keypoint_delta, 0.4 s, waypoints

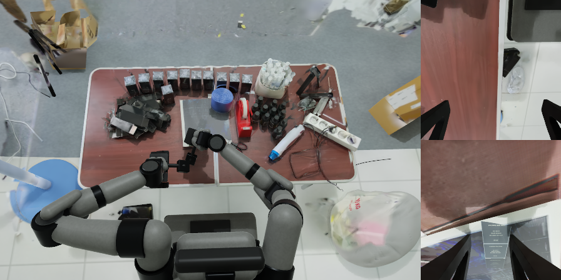R -31 1247 445, 0 96 28, -95 -9 31, 39. L -166 1128 266, -1 100 -3, 4 -3 -100, 89. Camera 1272, 2 94 34, 100 -2 0

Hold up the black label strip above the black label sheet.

R498509502505500501496499504
